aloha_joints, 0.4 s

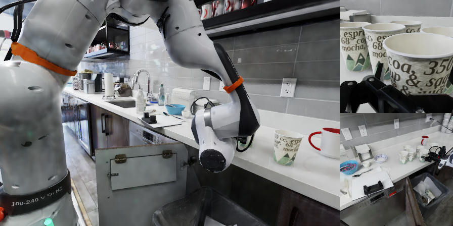R joints -7 29 -13 -130 137 103 19, 666 -78 74, 92 39 -3, 39 -92 0, 88. Camera 4 -441 297, 63 75 -21, 77 -64 3
[-0.129, 0.507, -0.234, -2.277, 2.391, 1.797, 0.331, 1.00]

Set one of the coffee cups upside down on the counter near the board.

[-0.123, 0.508, -0.232, -2.265, 2.397, 1.821, 0.329, 1.00]
